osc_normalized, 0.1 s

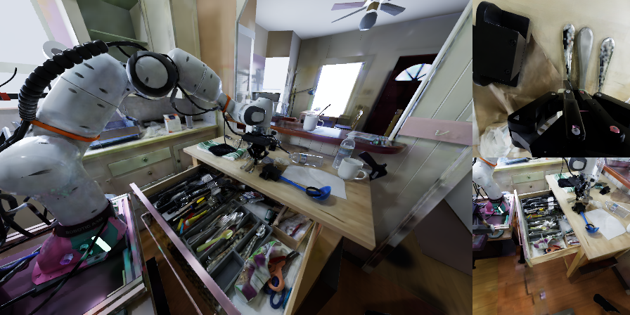R 702 -101 23, -7 -1 -100, -34 94 2, 5. Camera 162 -539 405, 59 67 -46, 76 -65 3

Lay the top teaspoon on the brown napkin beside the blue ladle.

[0.000, 0.000, 0.000, 0.000, 0.000, 0.000, 1.00]
